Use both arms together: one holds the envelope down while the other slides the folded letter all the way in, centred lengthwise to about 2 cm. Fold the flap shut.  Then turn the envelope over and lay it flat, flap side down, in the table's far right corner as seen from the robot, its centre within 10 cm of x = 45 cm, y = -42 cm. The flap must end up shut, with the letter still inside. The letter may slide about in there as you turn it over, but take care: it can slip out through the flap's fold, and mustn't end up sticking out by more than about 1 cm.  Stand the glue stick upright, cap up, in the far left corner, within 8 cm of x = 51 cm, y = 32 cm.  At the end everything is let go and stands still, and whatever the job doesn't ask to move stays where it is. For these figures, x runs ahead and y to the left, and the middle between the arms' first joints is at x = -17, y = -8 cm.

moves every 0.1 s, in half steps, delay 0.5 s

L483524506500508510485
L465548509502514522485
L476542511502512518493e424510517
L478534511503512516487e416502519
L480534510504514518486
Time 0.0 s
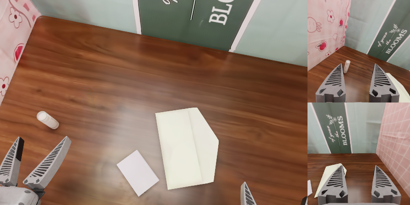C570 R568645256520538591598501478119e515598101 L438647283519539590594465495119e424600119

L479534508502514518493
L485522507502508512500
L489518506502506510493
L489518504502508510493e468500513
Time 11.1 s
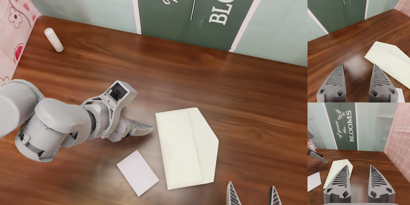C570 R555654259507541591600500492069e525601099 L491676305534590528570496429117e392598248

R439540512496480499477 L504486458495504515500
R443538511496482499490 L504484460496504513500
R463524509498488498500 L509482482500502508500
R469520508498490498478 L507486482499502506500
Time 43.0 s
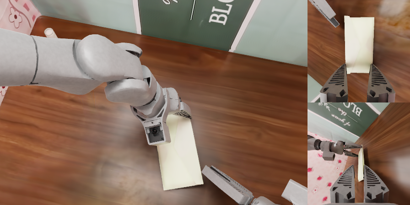C570 R535665267430536562551586508038e581624139 L519677303533594507408534483094e437532266

hold
hold
hold
R479510516
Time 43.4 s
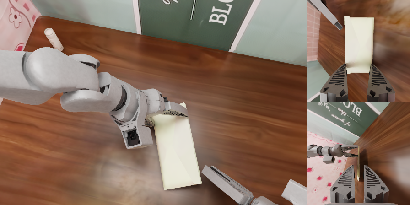C570 R535665267430536562551586508038e581624139 L518674303547588510414548483093e425533266

R456520533498500500500
R466508533
R469506539
R458516545
R473510536
R489504529502502500485
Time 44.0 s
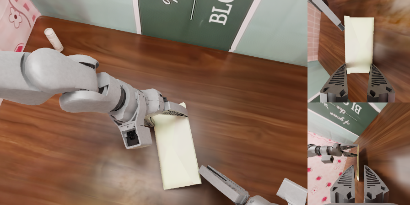C570 R530669269430537561551586506038e580626141 L518674303547588510414548483093e425533266

R490508520502502500485
R495506513502500500471 L500500498498500500514
R502500508500500500480 L498498498498500500514
R503498505500500498486 L491480498500500500509
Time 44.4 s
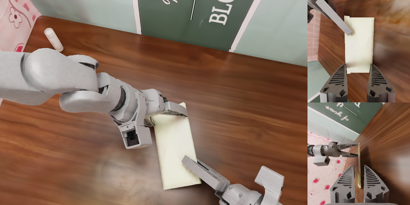C570 R522670276430536561550586507038e577630145 L518674303547588510414548483093e425533266

R500498502500500498486 L483464497
R500490500502500498486 L491444496498500513500
R498486500501500496490 L499432494495500526500
R498484498500500492490 L509430494495502527500
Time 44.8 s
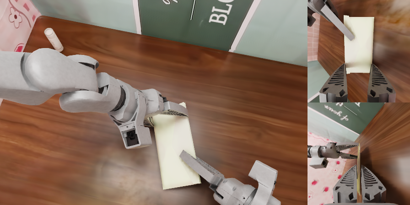C570 R521671278430536562550586507015e576631147 L518674303547588510414548483104e424532266

R498482498500500492490 L506442499497502525500
R498484498501500494490 L506454499498502519500
R500490498 L506470501500502510500e513488493
R500492498501500496490 L506476499500500508500e509492496
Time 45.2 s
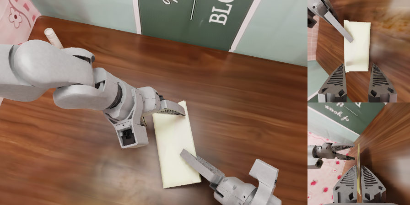C570 R521670278431537562552585507015e576631148 L514666301538592508410539481105e425526264

R500492498 L502478500498500509500
R500490498501500496490 L504478499498500509500
R502492500 L506478499500500508500
R500494498 L508480498
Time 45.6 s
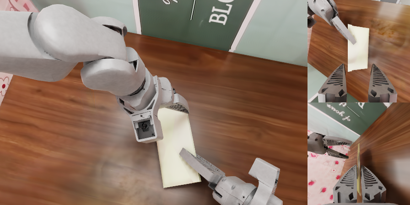C570 R520667278433540562555583507015e576631147 L515658301525597506405525482105e433519261

R502496498 L506482501499500504500
R502496500499500496490 L504482501499500504500
R502496500 L506484499499500504500
R500494500 L505484497499500504500
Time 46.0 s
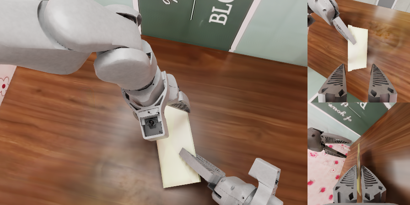C570 R520666278434541563558581508015e576631147 L514656300518598504404518481105e435518260

R502494502 L508486500
R502496502 L508492500
R502498502 L506494499
L505494497
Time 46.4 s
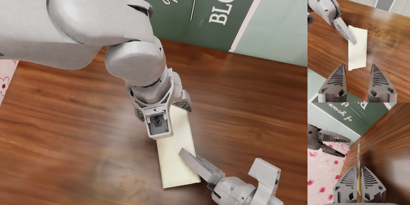C570 R520665278434542562559581508015e576630147 L514654300514599504403514480105e438517259

L505494497
L505494497
L504496499
hold
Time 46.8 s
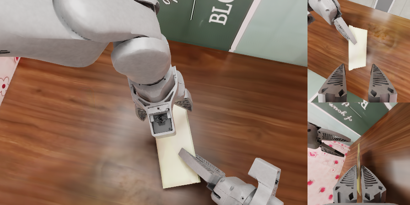C570 R520665278434542562559581508015e576630147 L514652300513599504403513480105e439517259

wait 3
R515488493510498488490 L484474503
R530474488518494478490 L469450506
R524480485515494483490 L469454506
R523484483514496481490 L467452507
R529480482520498476490 L460446506
R521484484515498483490 L469454508
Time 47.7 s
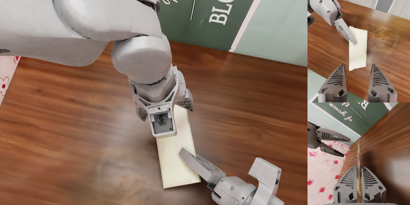C570 R522663278435543563562578510015e577630146 L514650300513599503403514481105e438516258

R518486480515498483490 L469454508
R531482480518498478490 L463446507e456488486
R520486480515498483490 L469454506e463490489
R522488479516500480490 L485480505
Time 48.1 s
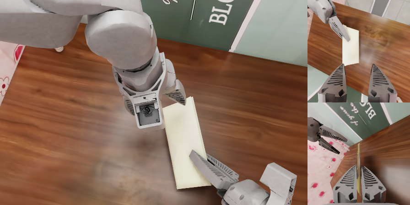C570 R528658276441544567573565522015e579626140 L507640302513599504403514481105e431511255

R532480477522500475490 L494496501
R533480473523502473490
R533484473523502473490
R533486473523504473490
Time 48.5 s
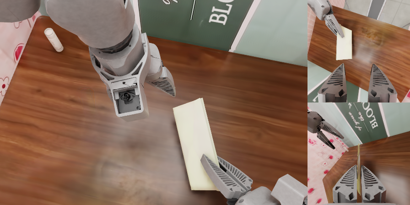C570 R534655273445544571580553529015e579621131 L501630303513599504403514480105e426508253

R536488476523506473490
R536490478523506473490
R539492482523508471490
R536498487519508472490 Le509494496
